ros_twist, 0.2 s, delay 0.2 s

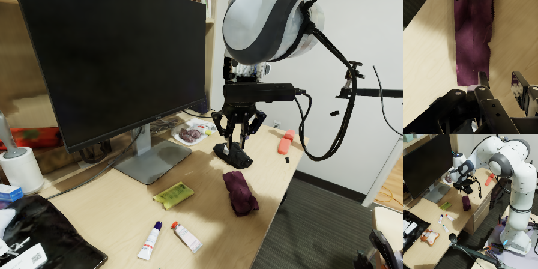R 495 -136 164, -4 -2 -100, 74 67 -4, 30. Camera 321 296 421, 49 -74 -46, -82 -57 5

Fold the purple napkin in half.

twist: {linear: {x: 0.000, y: -0.003, z: -0.001}, angular: {x: -0.01, y: 0.01, z: 0.01}}
gripper: {position: 0.030}
